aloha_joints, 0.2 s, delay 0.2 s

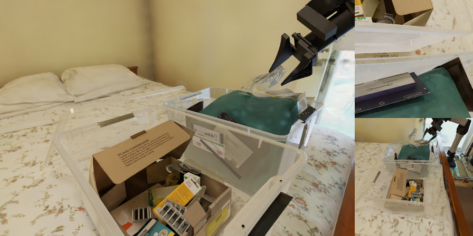R joints 25 82 100 -60 -13 -56, 332 156 321, 56 50 -66, 82 -22 53, 55. Camera 106 770 445, 68 -61 -41, -67 -74 -1
[0.430, 1.437, 1.747, -1.053, -0.227, -0.979, 0.75]

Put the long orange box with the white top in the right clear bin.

[0.772, 1.758, 2.068, -1.123, 0.009, -0.574, 0.86]
